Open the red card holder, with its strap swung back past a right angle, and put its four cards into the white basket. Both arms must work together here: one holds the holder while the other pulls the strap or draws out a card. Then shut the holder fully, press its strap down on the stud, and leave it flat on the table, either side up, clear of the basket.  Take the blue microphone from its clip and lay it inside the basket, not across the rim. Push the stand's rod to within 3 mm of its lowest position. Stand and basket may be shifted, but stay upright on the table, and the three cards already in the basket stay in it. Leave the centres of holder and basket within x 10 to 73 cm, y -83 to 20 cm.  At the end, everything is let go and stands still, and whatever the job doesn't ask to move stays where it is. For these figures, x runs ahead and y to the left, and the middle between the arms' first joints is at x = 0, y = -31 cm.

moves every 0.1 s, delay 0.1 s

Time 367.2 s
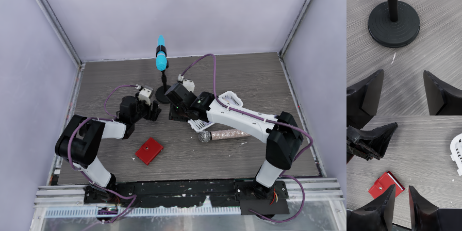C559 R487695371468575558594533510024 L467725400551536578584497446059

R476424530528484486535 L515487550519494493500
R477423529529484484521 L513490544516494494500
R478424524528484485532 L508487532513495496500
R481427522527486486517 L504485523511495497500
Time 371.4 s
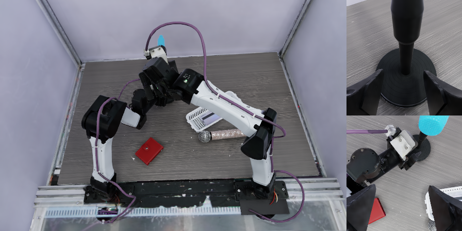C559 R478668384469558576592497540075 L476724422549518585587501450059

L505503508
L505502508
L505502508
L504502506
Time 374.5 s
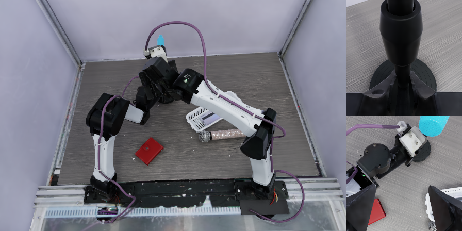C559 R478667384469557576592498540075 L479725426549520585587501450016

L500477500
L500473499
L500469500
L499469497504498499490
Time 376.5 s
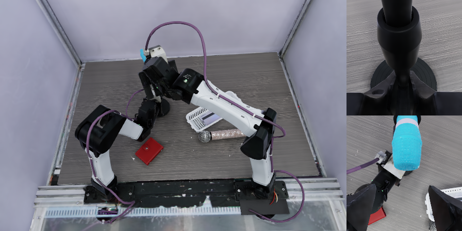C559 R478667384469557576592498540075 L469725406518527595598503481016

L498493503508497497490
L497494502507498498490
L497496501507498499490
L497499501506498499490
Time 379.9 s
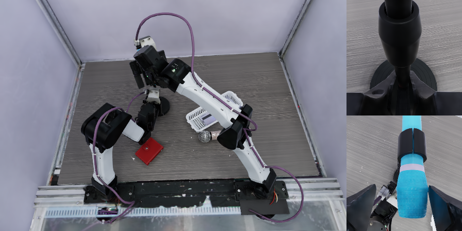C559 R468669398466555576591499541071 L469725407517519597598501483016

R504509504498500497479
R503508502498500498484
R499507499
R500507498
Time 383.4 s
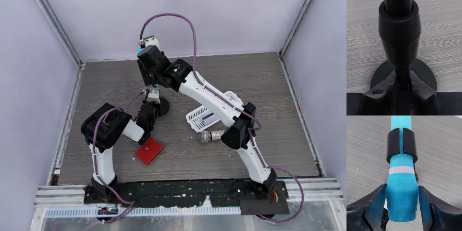C559 R472672397469556577592500538045 L469725407517520597598503482016

R531480423500498497490
R534473419 L498501501500498498490
R534465421504499502490 L498502501500497497490
R537462433504503505490 L497502501500497497490
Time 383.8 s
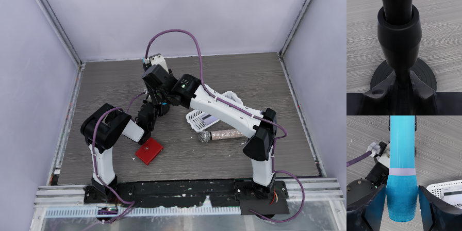C559 R481675374472563572591494541045 L469724407517519597598504481016

R540461447504507508490 L497502501499497497490
R548467480502517512490 L498502501
R560476508501528514490 L499502500
R567483531499537515490 L499502500
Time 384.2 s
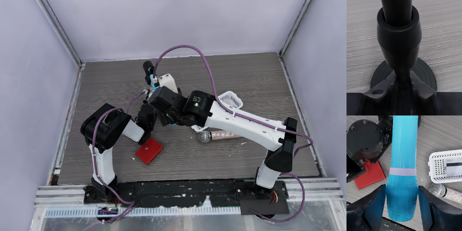C559 R490676358474569567592498538045 L469724407517519597598503482016

R569487542499541516490 L499502500
R560487541499542517490 L499502500
R550487534498541517490
R539487528498540517490 L500501500500500500514
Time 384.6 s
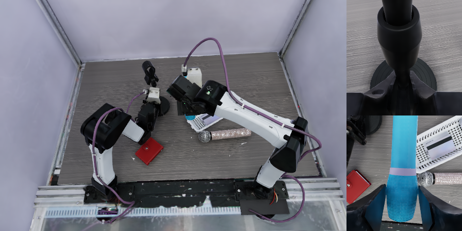C559 R508682368496577564600506499045 L469725407516520597599502483016

R533489527497540516490
R529492528497540514490 L500501498500500500518
R528493529497540514490 L500500496500500500507
R529492528497540513490 L498498486500500500509
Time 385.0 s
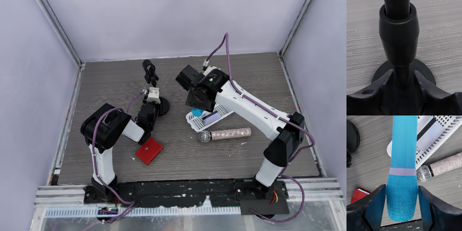C559 R517688374512585551591511461045 L469724407516519597599501483034

R529492528498540512490 L496496476500500501506
R528492527498539511490 L494490465499501502500
R527495525498537510490 L494481462
R522494521501528508490 L495473469498503503500
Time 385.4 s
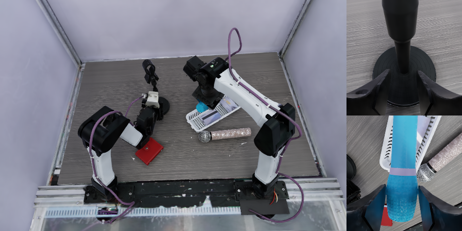C559 R523694379521593532569509428045 L468722399517520597598502482039

R517492518504520506490 L494475476495504506500
R512490515507513504490 L493482481490505510493
R510491514508509502490 L494489481487507513493
R510494513509506500490 L495493484485509516490
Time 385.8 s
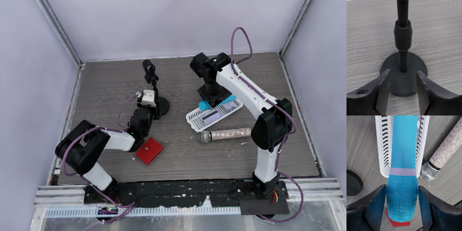C559 R526697381521595522555507417045 L466710394518519597598502481033

R509494515510504499490 L497490488484511517495
R507493517511502499490 L498487490484512518492
R506490519513502500490 L496486490483512518495
R506488519513501500490 L495486488483513519491
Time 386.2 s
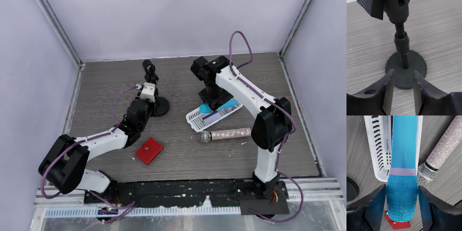C559 R527701380522596519553505415045 L466700393523529593596509474024

R507486519513501500490 L495486487482513519494
R507481520514501500490 L494485485482514519490
R507479520514501500490 L494482485482514519494
R507478519513501500490 L493481484481515520492
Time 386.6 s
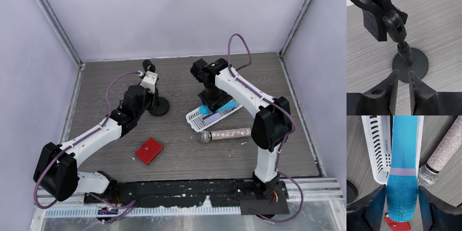C559 R526704380522596519553505415045 L466690393527542587592517464013

R508477518513501500490 L493478485481515520500
R508477518513501499490 L494479486480516520494
R508477518513501499490 L495485487479516521500
R508477517513501499490 L497493492478515520500
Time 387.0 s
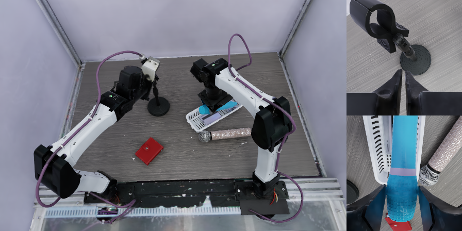C559 R526704381521596520552506415045 L466675394529553580585523453003

R507478514512500499490 L500497497479514519500
R506481511510500499490 L502500502480513518496
R504487507506500499490 L503500505481513517500
R502495505 L505503509483512515500
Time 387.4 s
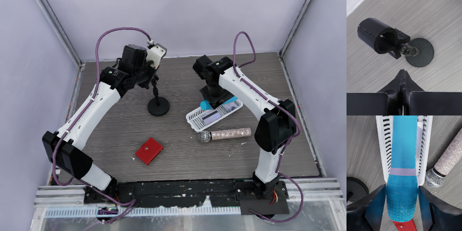C559 R528698384521593529551515415045 L468669399528566569577528443000

R500502502 L506505512485511513500
R500505500 L504514511487509510500
R499506498 L503520508489507508500
R499506498 L500520500491506506500
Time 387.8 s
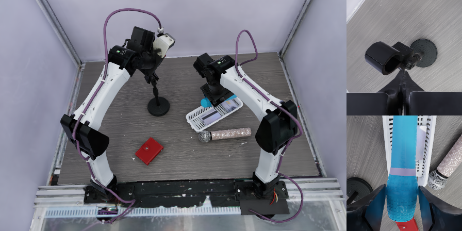C559 R528697385521593531551516416045 L472669406526574563572529436000

R499506498 L498513496493505504500
R499506498 L498506494496505502500
R499506499 L498503495497504502500
R499505498 L498503495497504502500
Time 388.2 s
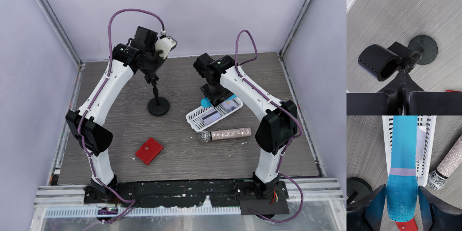C559 R528697385522593531551516416045 L472671406525576560570528435000

R499503498 L498503495497504502500
R500501498 L499503496497503501500
L499502497498502501500
L500502498
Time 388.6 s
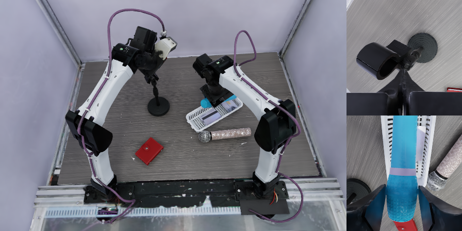C559 R528698385522593530552515416045 L471671405526577558568528432000

L501502499
L501502500
L501501501
hold
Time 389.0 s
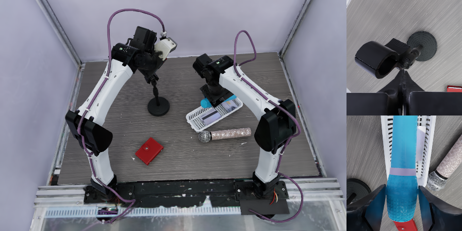C559 R528698385522593530552515416045 L471672405526578557568527432000

hold
hold
hold
hold
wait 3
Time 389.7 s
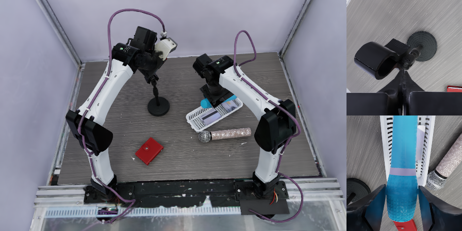C559 R528698384522593529552514416045 L471672405526578557568527432000

R495501498 L501502501
R489501497 L501504502
R484502495 L501506503
R480503495 L502509504
R480507497 L502509504
R483510500 L501509502
R490512503502503500490 L500508501
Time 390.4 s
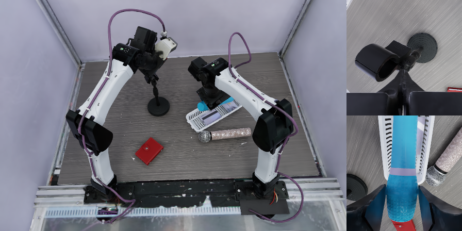C559 R524700382522593528553512416045 L471672406526577558568528432000

R493513504502503500490 L500508501
R494515505502502500490 L500508501
R494513505503502500490 L500508501
R494512506503501500490 L500507500
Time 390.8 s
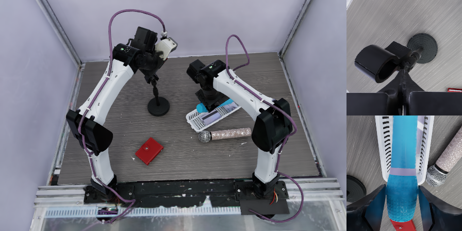C559 R524702382523594527552512415045 L471673406526578557568528432000

R494512506503501500490 L500504500
R494512506503501501490
R494511505503501500490 L500498500
R494508505503501500490 L499497500
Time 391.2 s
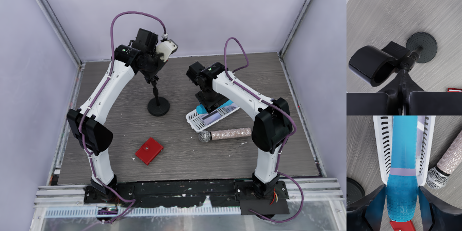C559 R524706382523594527552512415045 L472675406526578557568527432000

R494504506503501501490 L499497500
R495503505503501501490 L499497500
R495503505503501500490 L500498500
R495503504 L500497500
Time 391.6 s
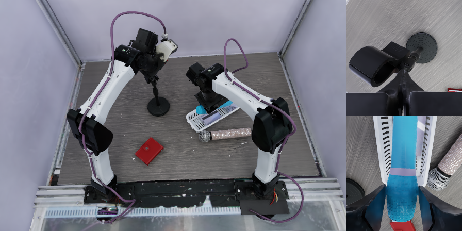C559 R523706382522594528552512416045 L472675406526578557568527432000

R496502504 L499497500
R498502503 L499498500
R500502503 L500498500
R502502502 L500498500
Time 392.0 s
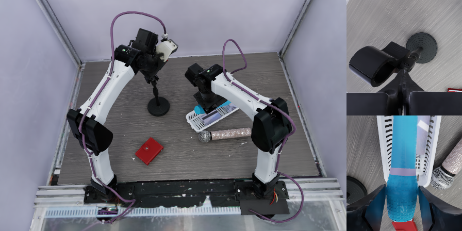C559 R522706383522593529551515415045 L472675406526578557568527432000

R502501501 L500498499
L499498500
L500498500
L500498500
